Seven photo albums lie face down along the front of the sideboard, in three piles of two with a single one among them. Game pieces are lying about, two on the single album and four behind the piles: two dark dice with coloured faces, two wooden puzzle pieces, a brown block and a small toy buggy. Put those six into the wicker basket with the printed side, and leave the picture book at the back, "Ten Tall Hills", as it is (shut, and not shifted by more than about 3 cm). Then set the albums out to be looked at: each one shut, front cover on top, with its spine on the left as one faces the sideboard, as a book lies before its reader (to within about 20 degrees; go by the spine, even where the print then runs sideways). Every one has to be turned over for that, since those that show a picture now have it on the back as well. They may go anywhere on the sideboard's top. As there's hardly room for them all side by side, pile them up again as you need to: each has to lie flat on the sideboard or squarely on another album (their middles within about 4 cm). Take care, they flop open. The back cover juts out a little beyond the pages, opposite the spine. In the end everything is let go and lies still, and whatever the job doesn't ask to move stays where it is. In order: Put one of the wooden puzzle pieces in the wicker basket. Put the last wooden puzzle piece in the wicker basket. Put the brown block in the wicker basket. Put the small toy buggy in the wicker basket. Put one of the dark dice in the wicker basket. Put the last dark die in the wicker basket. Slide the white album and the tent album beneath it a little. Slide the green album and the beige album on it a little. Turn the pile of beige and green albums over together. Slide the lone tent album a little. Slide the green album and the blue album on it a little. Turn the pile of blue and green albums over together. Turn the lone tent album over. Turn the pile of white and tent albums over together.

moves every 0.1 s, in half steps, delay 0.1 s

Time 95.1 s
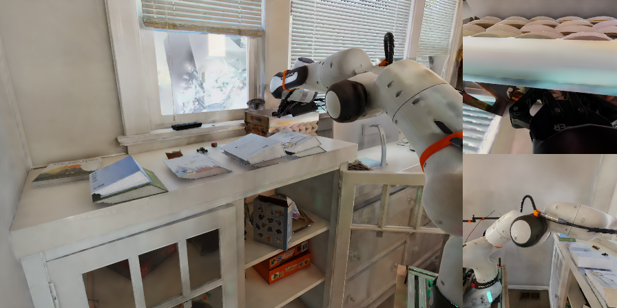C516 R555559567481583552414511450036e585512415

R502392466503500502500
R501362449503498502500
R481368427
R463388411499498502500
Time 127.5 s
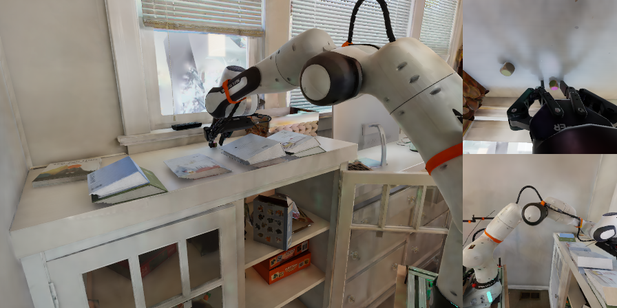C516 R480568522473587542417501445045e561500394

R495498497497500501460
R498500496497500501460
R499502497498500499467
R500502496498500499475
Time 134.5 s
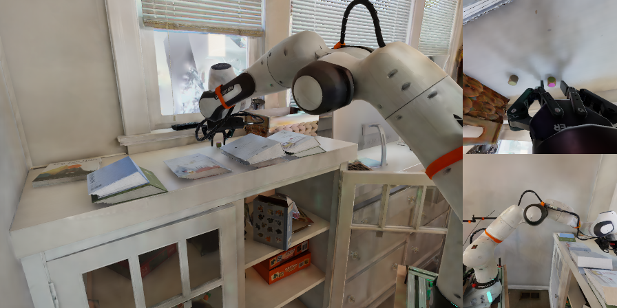C516 R483568522490588547402500480046e556502392

R504502493498498499460
R504500493498498499465
R501498494500498500475
R501498494500498500480
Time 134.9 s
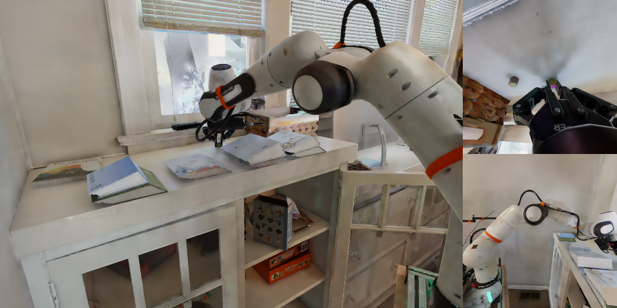C516 R483568521491588546402500480020e557502392

R500498496500498500480
R498498499500498500480
hold
hold
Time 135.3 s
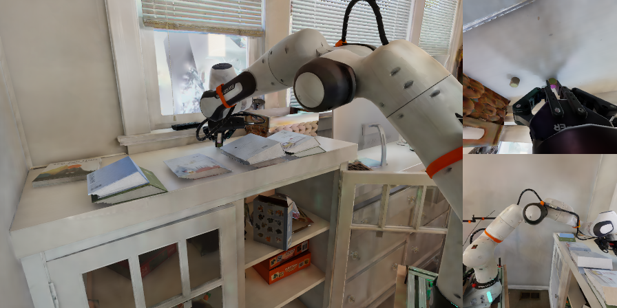C516 R484568521490589545402500479019e557501392

hold
hold
R503468495
R507436488
R526392485500496500490
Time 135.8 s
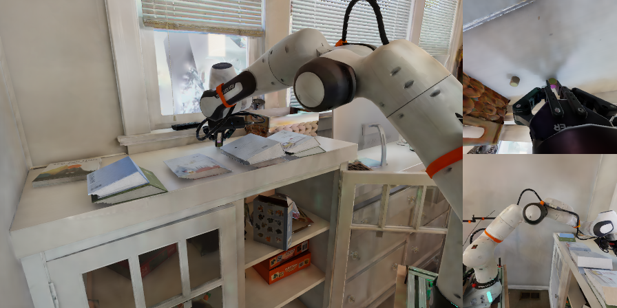C516 R484567521490588546402500479019e558500391

R545362481500492500490
R584358498501482498490
R618368514500472500490
R649392533500464500490
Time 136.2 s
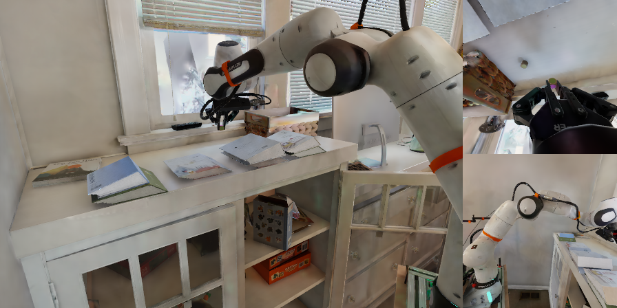C516 R489547520487587547404500473019e563493389

R660412545499458502490
R660432557502462501490
R653448564504468500490
R644468579508478498490
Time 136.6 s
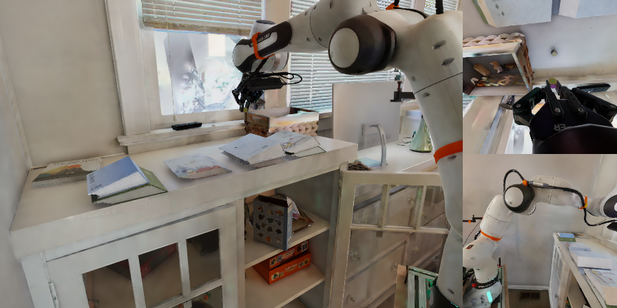C516 R514532529479586546411502455019e576485389

R638484592511486497490
R631502604512494496490
R624510619514498497490
R592536621513500498490
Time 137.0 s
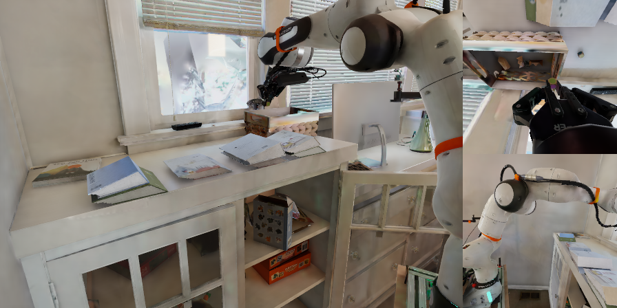C516 R538529540478585548414507449019e583485393

R565558620511500502490
R519592606506500506490
R489614594502500508490
R473622578500500507490
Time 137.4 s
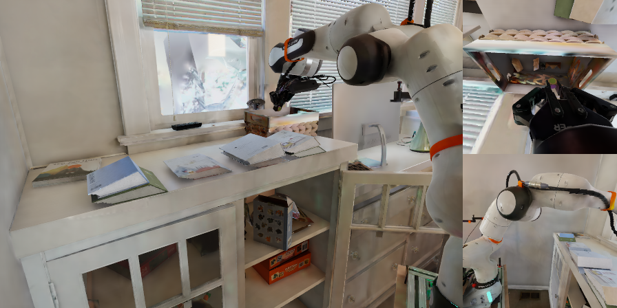C516 R549538552479584549414508449019e585492401

R470618564499500506490
R477592552
R487566544501500503490
R496534537
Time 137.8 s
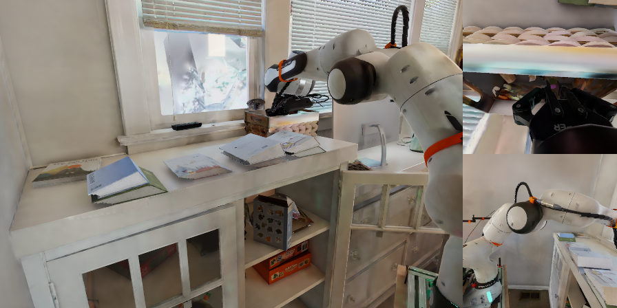C516 R546556557478586546415506448019e584502409

R499510532
R500500526504502505490
R500498523504502505490
R499500521
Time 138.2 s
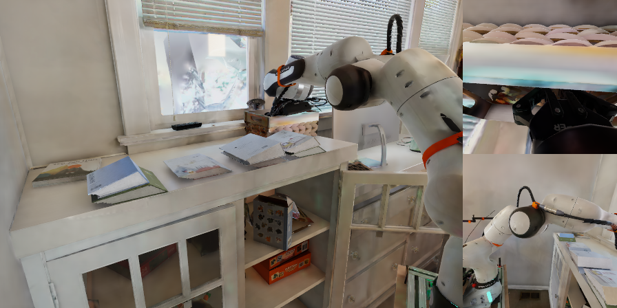C516 R545559558478586546415506448019e583505411

R499502521
R500502519
R499500516
R498498511
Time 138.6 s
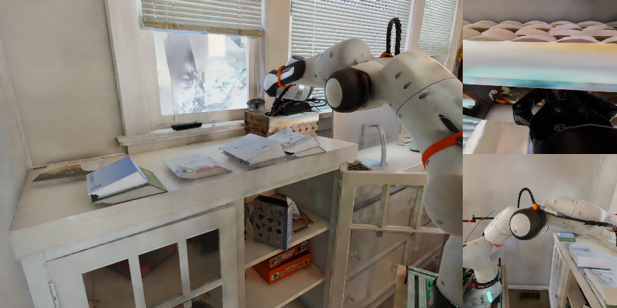C516 R546559560477585547414505449019e583507411

R497496505
R497496501
hold
hold
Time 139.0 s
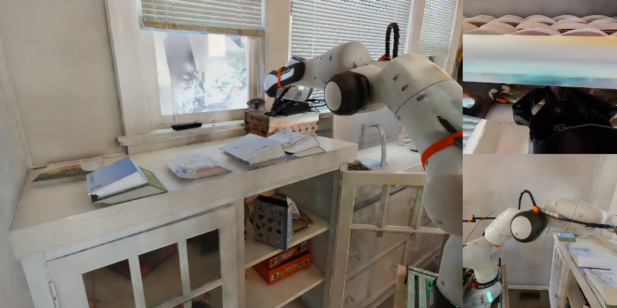C516 R545559561477585548414505449019e583508412

R500502496
R500502496
R500502496
R500502496
R500502496
R500502496
R500502496
R500500496498500499516
R500500496500500500516
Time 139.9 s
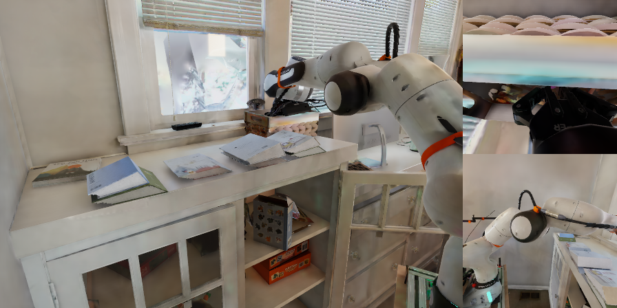C516 R545559561477585548414505449019e583508412

R499498497500500500516
R499498497500500500509
R499496497
R499496497
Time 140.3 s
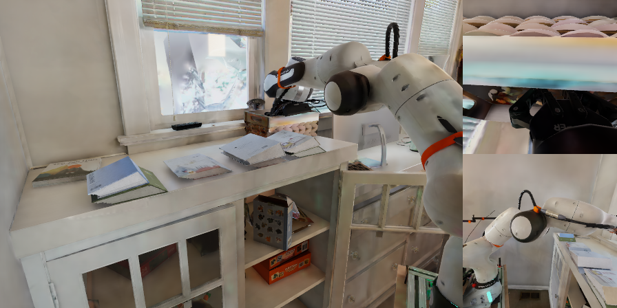C516 R545560561477585548414505449036e583508412

R501496498
hold
hold
hold
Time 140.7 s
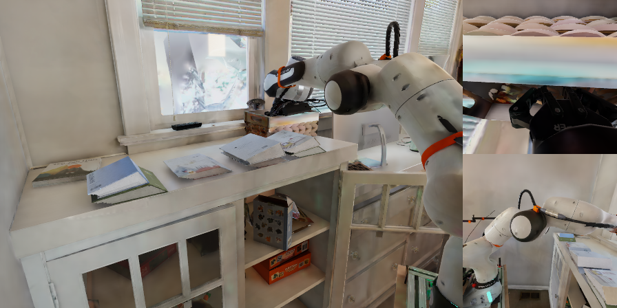C516 R545559561477585548414505449036e583508412

hold
R506470494503500499500
R510440487506500499500
R517394473509500496500
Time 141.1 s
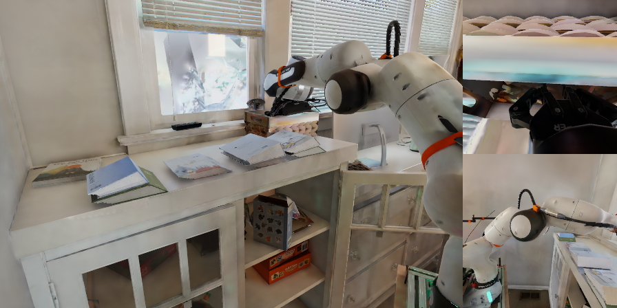C516 R545557561476584548414505449036e584506411

R520362460510500495500
R507366443510500492500
R490382428508500491500
R457424410504502490500
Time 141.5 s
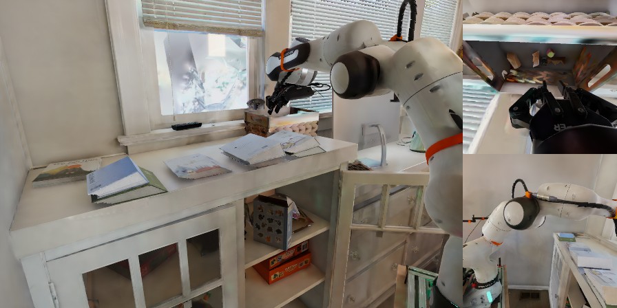C516 R546538557476581554414508449036e584497405

R430458400501504494500
R405490392499506494500
R391508388498508496500
R398524395495516497500
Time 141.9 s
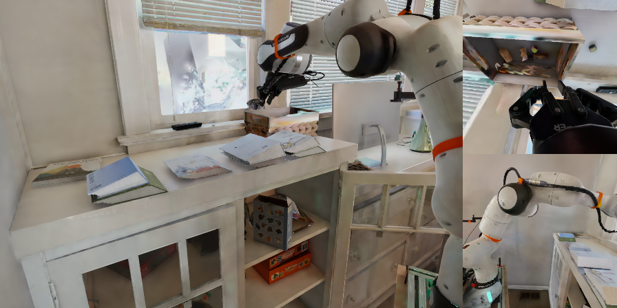C516 R533529543477581555415511448036e581486393

R409532404494526499500
R432546423490540501500
R446556439488552504500
R461568457485564505507
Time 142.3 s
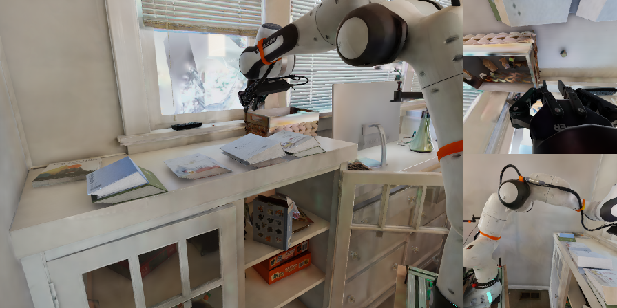C516 R516535528483583553410508458036e576482385

R469574467481572505507
R473578476479576503508
R469578486480578502500
R472560499487566499500
